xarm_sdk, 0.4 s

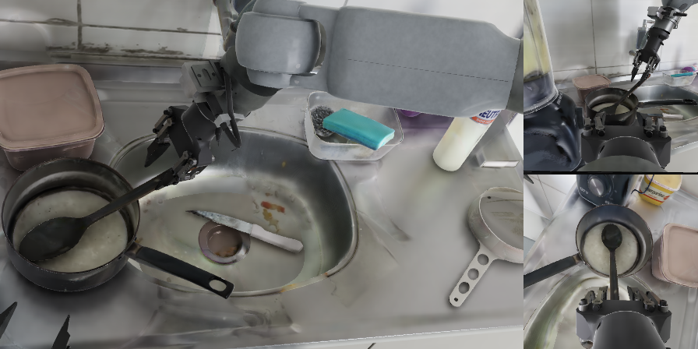R 525 122 243, 5 37 -93, 91 36 19, 39. L 305 265 269, 90 -30 -31, -31 -95 0, 62. Camera -2 203 976, 56 -26 -78, -15 -97 21
right.set_servo_cartesian([525.2, 121.5, 243.0, 168.2, -18.7, 115.6])
right.set_gripper_position(375)
left.set_servo_cartesian([304.8, 265.0, 269.1, 179.9, -71.9, -18.1])
left.set_gripper_position(593)

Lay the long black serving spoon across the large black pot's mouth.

right.set_servo_cartesian([523.5, 121.2, 220.9, 168.2, -18.2, 114.7])
right.set_gripper_position(284)
left.set_servo_cartesian([304.8, 265.2, 269.2, 180.1, -71.9, -18.3])
left.set_gripper_position(586)
